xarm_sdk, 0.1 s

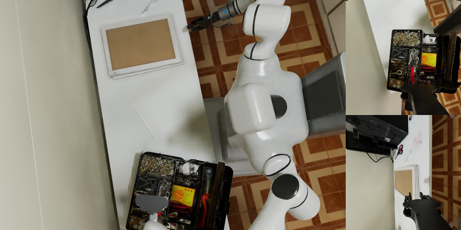R 126 -454 91, 85 8 -53, -52 -5 -85, 36. L 359 310 197, 0 0 -100, -98 21 0, 20. Camera 277 112 1301, -2 -15 -99, -99 12 0
right.set_servo_cartesian([125.7, -454.5, 90.8, -121.8, -0.2, -84.6])
right.set_gripper_position(498)
left.set_servo_cartesian([358.9, 310.5, 196.6, -179.8, 0.3, -101.9])
left.set_gripper_position(280)

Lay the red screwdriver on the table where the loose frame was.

right.set_servo_cartesian([125.5, -454.5, 90.7, -121.8, -0.2, -84.5])
right.set_gripper_position(510)
left.set_servo_cartesian([358.5, 306.8, 192.7, -179.8, 0.3, -101.9])
left.set_gripper_position(288)
